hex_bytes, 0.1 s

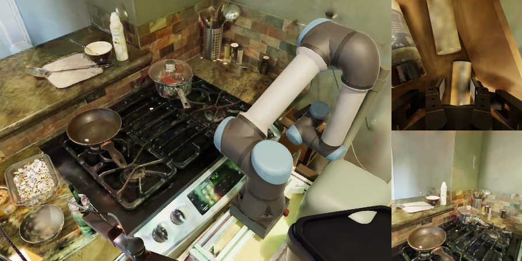R 541 1003 1020, 15 89 43, 86 -33 38, 41. Camera 1052, 0 69 72, 100 0 0

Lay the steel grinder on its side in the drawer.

8128017BA80080080085C
